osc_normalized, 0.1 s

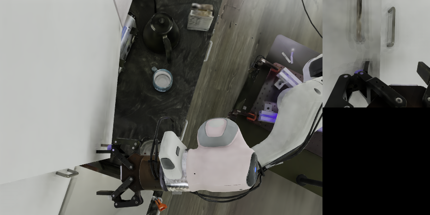R 551 555 673, 84 43 -32, -46 89 -2, 87. Camera 452 444 1462, 4 -11 -99, -90 -44 1

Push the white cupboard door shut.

[0.047, 0.015, 0.002, 0.001, 0.006, 0.003, -1.00]
